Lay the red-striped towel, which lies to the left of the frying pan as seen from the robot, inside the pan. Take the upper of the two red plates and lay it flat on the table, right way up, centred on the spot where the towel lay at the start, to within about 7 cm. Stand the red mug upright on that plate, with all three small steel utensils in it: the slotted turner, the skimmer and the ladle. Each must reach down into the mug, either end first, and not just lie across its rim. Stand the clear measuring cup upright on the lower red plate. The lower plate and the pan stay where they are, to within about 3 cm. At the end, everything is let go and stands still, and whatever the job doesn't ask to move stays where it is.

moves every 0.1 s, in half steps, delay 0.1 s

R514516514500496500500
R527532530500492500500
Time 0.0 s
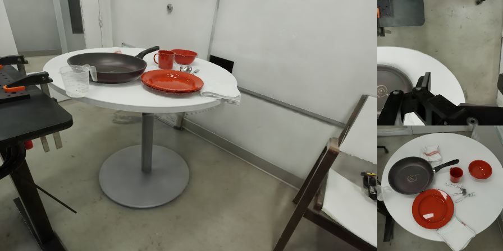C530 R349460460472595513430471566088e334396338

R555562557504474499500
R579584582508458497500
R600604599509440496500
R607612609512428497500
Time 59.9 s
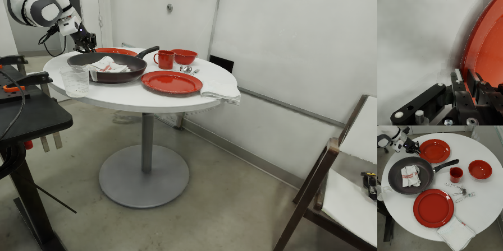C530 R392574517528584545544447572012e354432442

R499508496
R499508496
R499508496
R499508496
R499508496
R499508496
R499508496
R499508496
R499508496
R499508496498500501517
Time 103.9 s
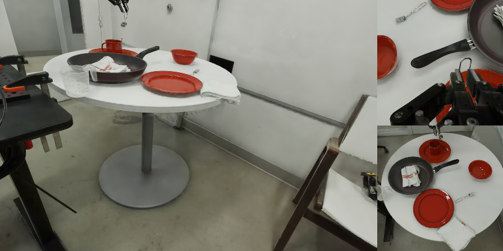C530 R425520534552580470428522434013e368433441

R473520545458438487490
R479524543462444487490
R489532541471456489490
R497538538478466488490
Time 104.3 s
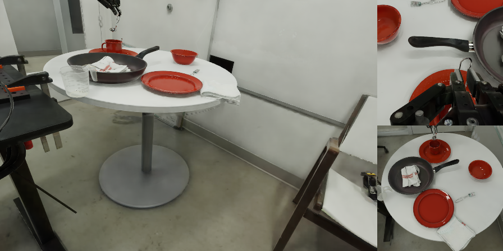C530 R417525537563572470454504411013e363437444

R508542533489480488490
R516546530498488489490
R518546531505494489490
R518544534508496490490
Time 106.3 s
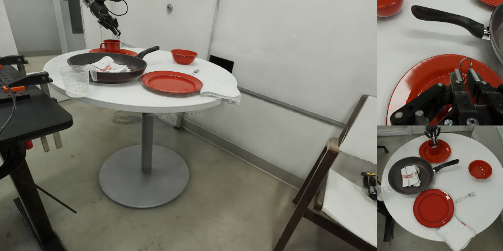C530 R415548540569567473465499406013e361453449

hold
R501496497
R501496497
R499498496
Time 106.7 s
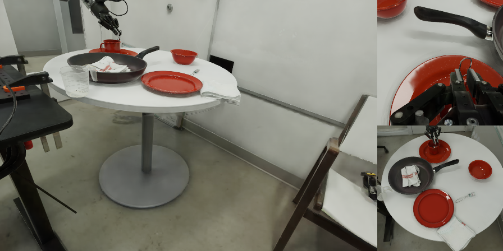C530 R416548541570567474465500406013e361454449

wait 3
R498498497
hold
hold
R498498497498500501524
R496496498498500501524
R496494498498500501524
R496494498498500501514
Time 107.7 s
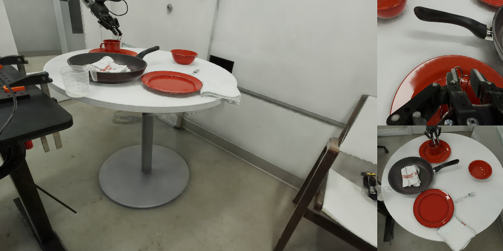C530 R416548541570567474465500406027e361454449

R494492499498500501505
R492490498
R482478502
R472464505
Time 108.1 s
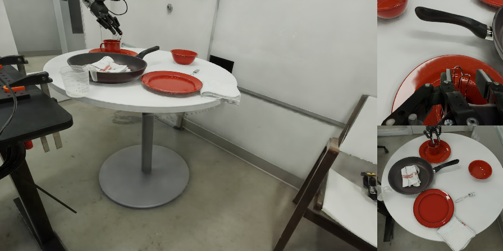C530 R415547542570567475465501406037e360453449

R466452504498502501500
R466444499498506504500
R488430475500514514500
R508420454502522525500
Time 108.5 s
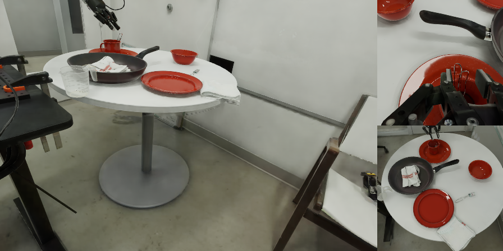C530 R411540543570567475465502406037e360448448

R546414421509534542500
R575412394514544556500
R603432380519550567500
R615454381525552573500
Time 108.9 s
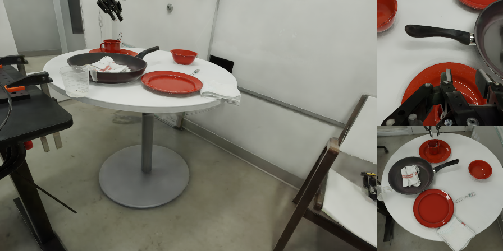C530 R419529535554578469450500414037e367438443

R622488391530554569500
R622514401535554566500
R620534417539556558500
R619544429544560550500
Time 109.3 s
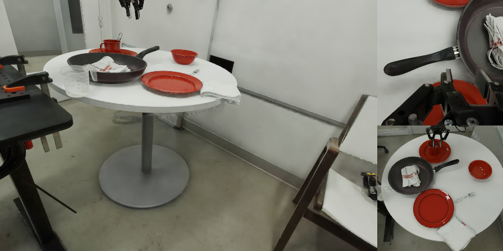C530 R442525518516594471427492432037e385427431

R620550438547562541500
R622550444550564534500
R623552451551566529500
R627556455553568525500
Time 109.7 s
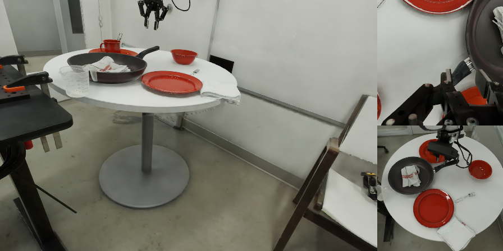C530 R467533504490599496409489461037e402427419

R631564462554570519500
R635572467554570512500
R633580475550568503500
R630584482547566495500
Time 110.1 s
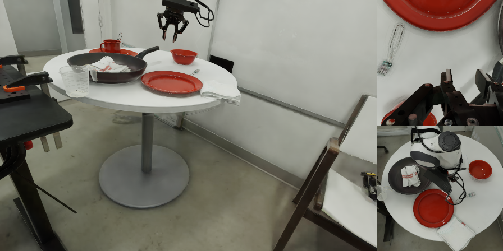C530 R486541496487597522401489491037e412429411

R614584493540558488500
R600582502535550484500
R579574514528540484500
R563568522523530484500
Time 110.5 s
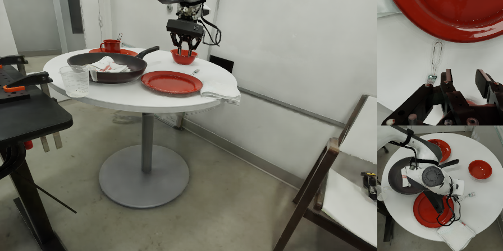C530 R506555491506591541402497522037e419437407

R545554527518520490500
R536542531514514493500
R529524529512508497500
R524512525511506498500
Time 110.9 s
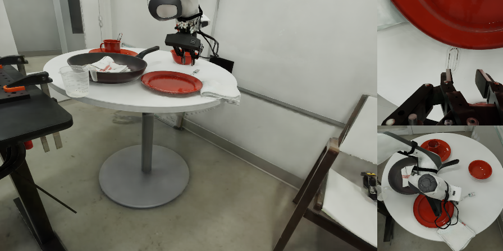C530 R509562492514589544404501529037e421443408

R520506523510504501500
R518502519508502502500
R515504519508502502500
R514504517508502502500
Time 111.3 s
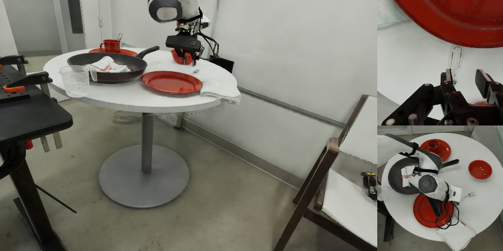C530 R510562493515588545405501530037e422445408

R511506512506502501500
R507506507
R505504504
hold
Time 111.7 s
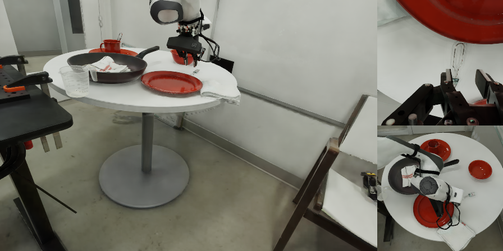C530 R512563495516587547405500531037e422447408

hold
R497498499
R496498498
R496498498
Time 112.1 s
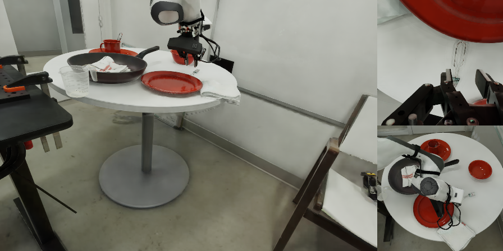C530 R512563495516587547405500531037e422448408

R496498498
R496498498
R496498498
R496498498
R496498498
R499520510
R506542523498496501500
R508560533
R515574540
R517570537
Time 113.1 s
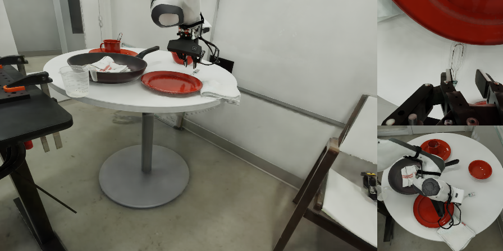C530 R511568498513587548405498530037e423453409

R520560530
R519544521
R518530512
R516522509
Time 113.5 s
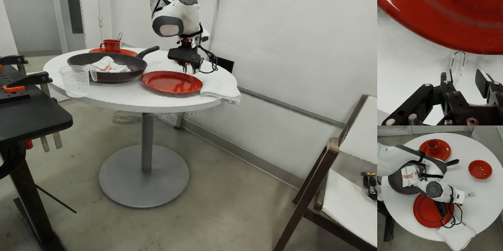C530 R512574501513586549404498529037e423460412

R513518505
R512518504
R509520503
R509518503
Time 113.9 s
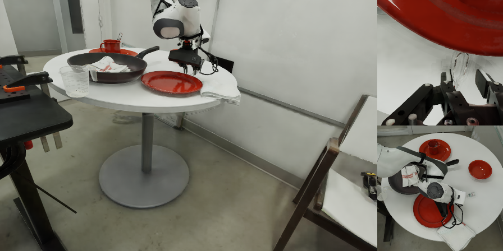C530 R513575502514586549404498529037e423463412

R507516503
R508514502
R507512500
R507512500
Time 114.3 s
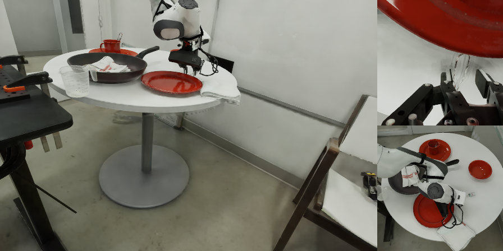C530 R513576502514586549404498529037e423464412

R507512500
R506510501
R504508502
R501504502
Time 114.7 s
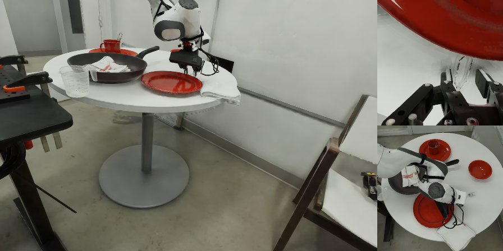C530 R514577502514587548404500528037e423465413

hold
hold
R501502497
R501502497
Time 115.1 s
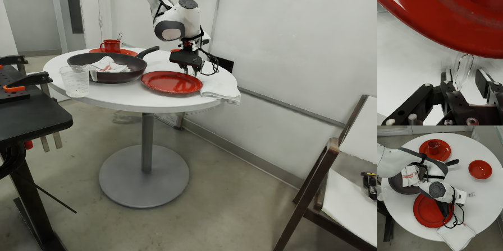C530 R514577503515587547404500529037e422466413

hold
hold
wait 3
R501502497500500500464
R501502497500500500464
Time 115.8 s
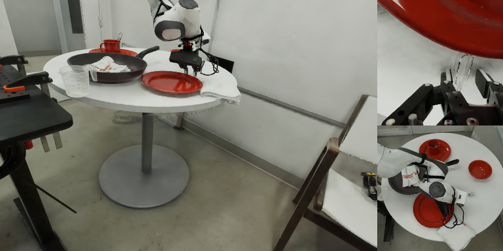C530 R514577503515587547404500529035e422466413

R498502497500500500467
R498504497500500500477
R496504498501500502486
R496504498501500502487
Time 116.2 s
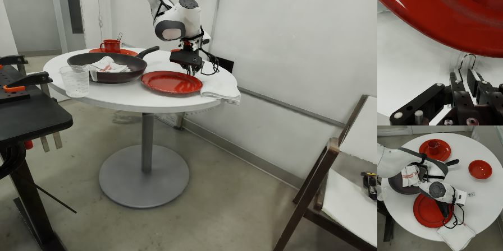C530 R514577503515587547404500529014e422466413

R496504498501500502487
R496504498
R496504498
R496504498
R496504498
R496482498
R496458498
R493426500498498501490
R489392502
R466352518491484504490
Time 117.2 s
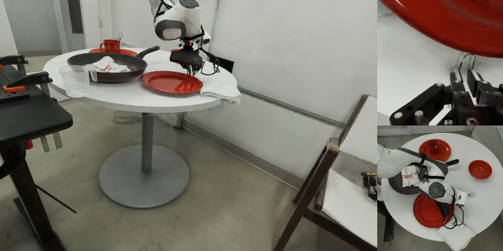C530 R514575502515587547405500530014e422464413

R443324526483472507490
R409320537470456506490
R385328544461446502490
R362348550453438495490
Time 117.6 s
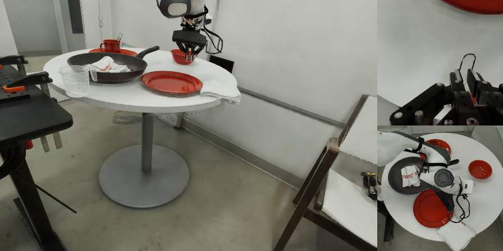C530 R505554508502591541400498510014e418450414

R353366551451436488490
R352378549448436480490
R353382546447438475490
R353382544448442473490
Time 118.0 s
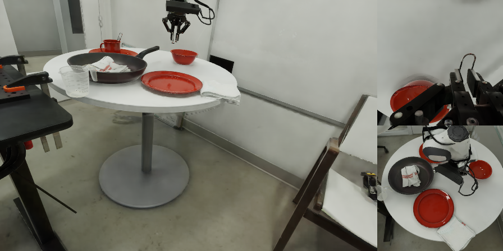C530 R486540516497598519402501479014e410439421

R356380544449446471490
R359380545455450473490
R361380548460454474490
R359388552465458473490
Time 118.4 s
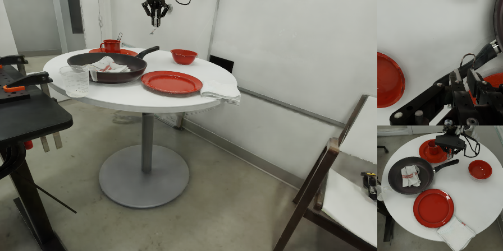C530 R459527524508599491415502447014e394432430

R357396553470460474490
R351416555470458470490
R348434554470454467490
R356460551470452460490
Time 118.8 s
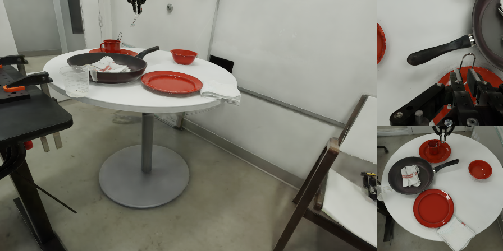C530 R436518531524594477430500428014e381431436

R364482548469452458490
R390508541473458460490
R413528535478464464490
R452538525488478475490
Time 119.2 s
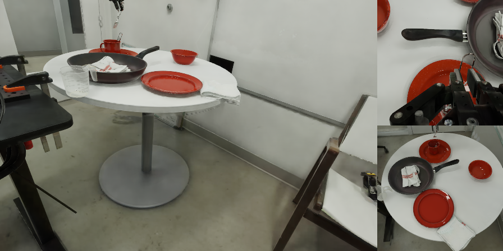C530 R418519536545585471448499415014e369432441

R479538519494488484490
R496534515501496490490
R502530518506498494490
R496528527508498494490
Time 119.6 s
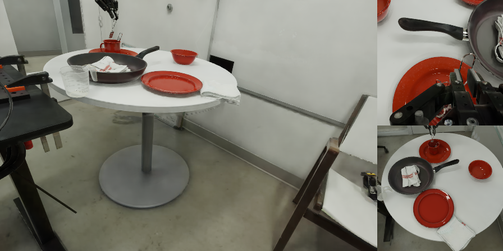C530 R414530535553578468454495412014e364438444

R488528532509498496490
R484530533511498498490
R481528537511498498490
R481528537511498498490
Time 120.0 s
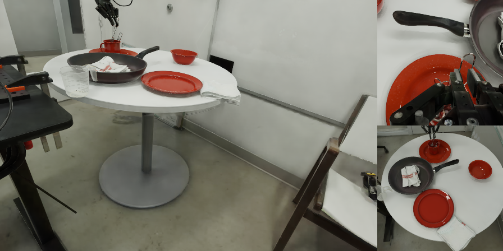C530 R414539535553578467454495412014e364442446

R480526538512498497490
R480520538512498497490
R482512538512498497490
R486498536511498498490
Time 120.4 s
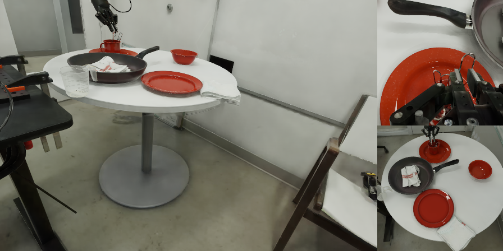C530 R412546535553578467454495412014e364446447

R489486537511498498490
R490480536511498498490
R490478536511498498490
R491478533511498498490
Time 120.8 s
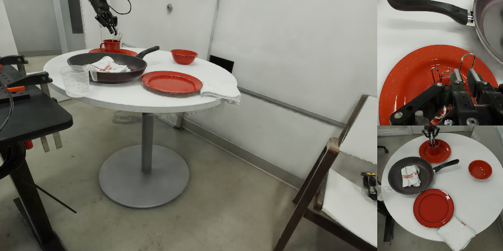C530 R412547535553578468454495412014e364447447

R491478533511498498490
R492480527508498497490
R493486519505500497490
R498494508
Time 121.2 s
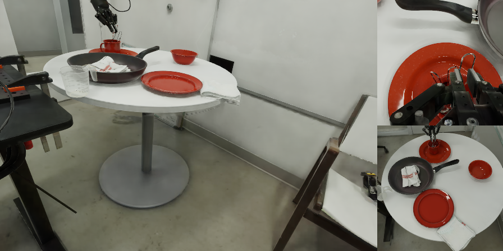C530 R411544539554579471454499411014e363447447

R500500500
R502504496
R502504496
hold
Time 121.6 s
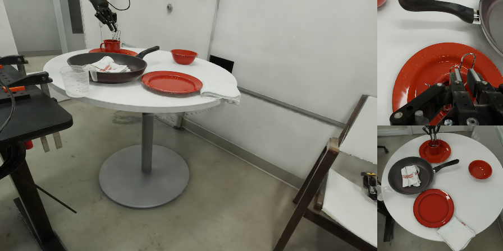C530 R411544540555578471454500411014e362448448

hold
hold
hold
R497498499501500502519
R497496499501500502519
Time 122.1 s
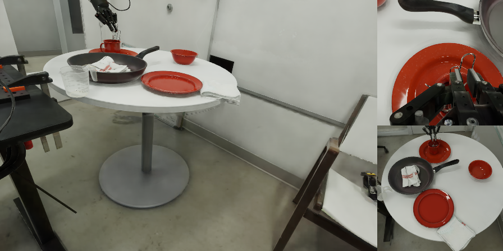C530 R411544540555578471454500411014e362448448

R496496501501500502519
R496494501501500502510
R491488501
R488484503
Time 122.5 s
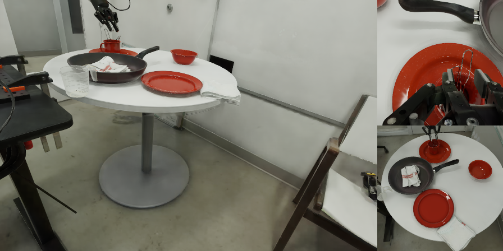C530 R411544540555578471454500411033e362448448

R478468507
R471454507
R471448493
R474444476496504505500
